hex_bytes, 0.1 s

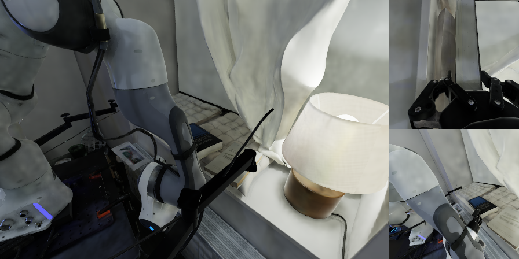R 9 455 573, 37 0 93, 0 -100 0, 66. Camera 537, 0 52 85, 100 0 0

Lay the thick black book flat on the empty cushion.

7FF7FA7FD8067F47F3B61
